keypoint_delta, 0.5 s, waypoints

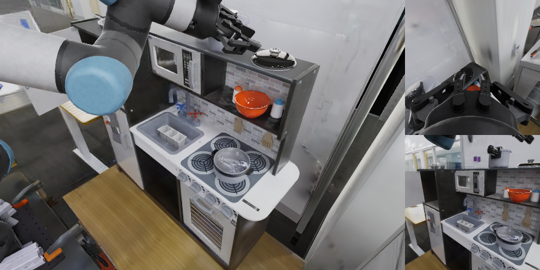R 103 163 529, 85 42 33, 19 35 -92, 38. Camera 628, 0 64 77, 100 0 0

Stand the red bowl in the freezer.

R511671517499501501498501501
